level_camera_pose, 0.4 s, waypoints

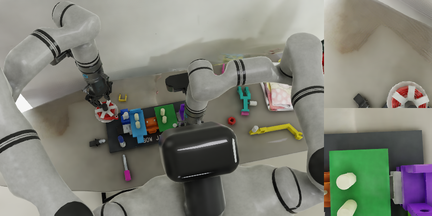R 89 839 354, 0 100 0, 98 0 22, 20. L -180 727 420, -2 100 1, 61 0 79, 27. Camera 870, 0 88 48, 100 0 0
R522710339500600500598500522020 L455682355498600501561500579027

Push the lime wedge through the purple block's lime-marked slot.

R523710335496598518598500522019 L455682355498600501561500579028
